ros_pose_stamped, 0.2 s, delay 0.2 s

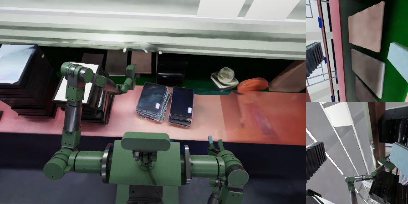R 176 -392 182, 79 29 53, 46 28 -84, 85. L 667 126 169, 86 -10 -50, -50 0 -86, 86. Camera -100 -15 1176, 46 0 -89, 3 -100 2
right_pose: {position: {x: 0.1760, y: -0.3923, z: 0.1821}, orientation: {x: -0.379, y: 0.299, z: -0.463, w: 0.744}}
right_gripper: {position: 0.0854}
left_pose: {position: {x: 0.6670, y: 0.1255, z: 0.1692}, orientation: {x: -0.596, y: 0.628, z: -0.383, w: 0.321}}
left_gripper: {position: 0.0860}

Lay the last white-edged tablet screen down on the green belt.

finished: true
